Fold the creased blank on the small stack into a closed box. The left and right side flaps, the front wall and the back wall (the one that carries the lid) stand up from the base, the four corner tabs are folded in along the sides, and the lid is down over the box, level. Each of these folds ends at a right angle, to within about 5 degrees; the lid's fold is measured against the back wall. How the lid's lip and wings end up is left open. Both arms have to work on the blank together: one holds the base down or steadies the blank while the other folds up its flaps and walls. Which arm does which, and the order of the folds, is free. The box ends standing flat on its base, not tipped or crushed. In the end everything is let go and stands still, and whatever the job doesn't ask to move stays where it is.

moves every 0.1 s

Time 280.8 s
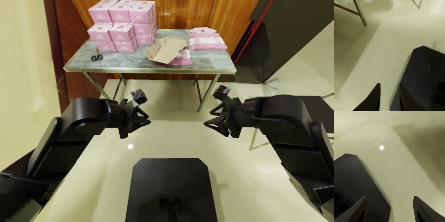C560 R537583290451581533557501582051e618585237 L484584289562573528541500409021e397586237

B519508496
B519508496
B519509497
B519509497
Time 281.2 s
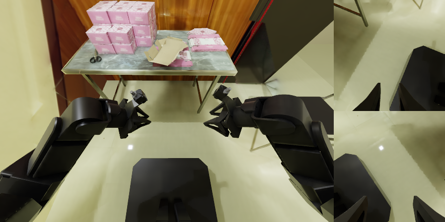C560 R537583289451581533557501582051e618585236 L484584288562573528541500409021e396586236

B519509497
B519508496
B519508496
B519508496
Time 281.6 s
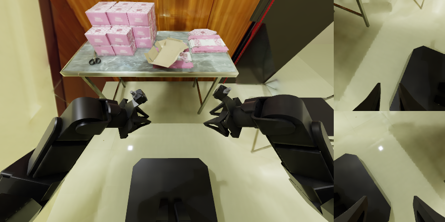C559 R536583291452581534558501581051e617585237 L483584291562573527540500408021e395586239

B519508496
B519508497
B519509497
B519509497
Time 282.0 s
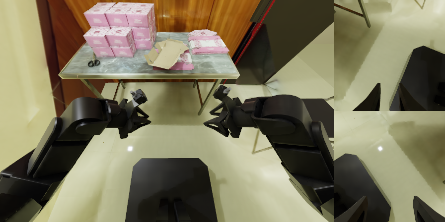C560 R537583291451581533557501582051e619585238 L484583290562573528541500409021e397586238

B519509496
B518508496
B518508496
B518508497
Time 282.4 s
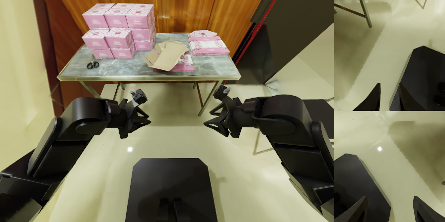C560 R538584290452581534558501581051e618585236 L485584289562573527540500408021e397587238

B519508497
B519508497
B519509496
B519509496
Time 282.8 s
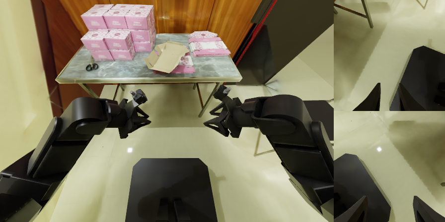C560 R539582290451581534558501582051e620583237 L485582289562573527541500409021e398585237

B519509496
B519508496
B519508497
B519508497
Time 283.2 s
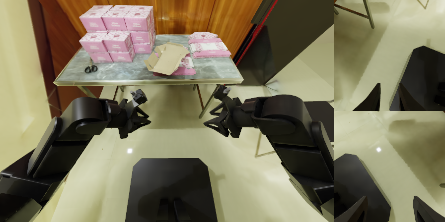C560 R538581288451581534558501582051e618582235 L484581288562573527540500408021e397584236

B519508496
B518509496
B518509496
B518509496
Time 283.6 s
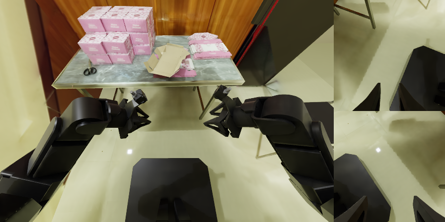C560 R537584292451581533557501582051e619586239 L484585290562573528542500409021e397587237

B519508497
B519508497
B519508497
B519508497
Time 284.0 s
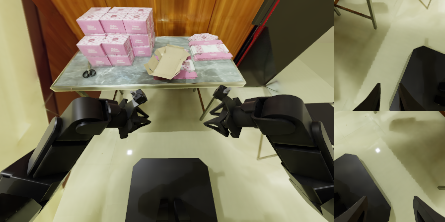C561 R540580286451581533557501582051e621582233 L486580285562573528541500409021e399583233

B519509496
B519509496
B519509496
B519508497
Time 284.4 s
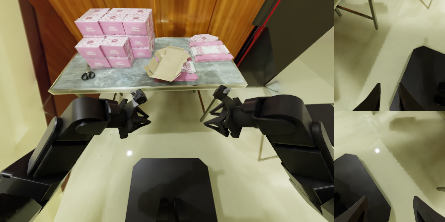C560 R539581291451581533557501582051e621583238 L486582290562573528541500409021e399585237

B519508497
B519508496
B518508496
B518509496
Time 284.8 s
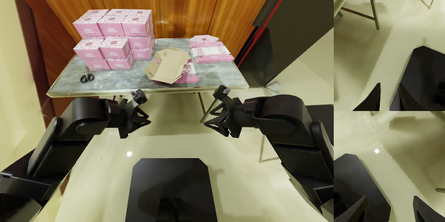C560 R537584291451581534557501582051e618585237 L484584290562573527541500409021e396587238

B518509496
B519509497
B519508497
B519508497
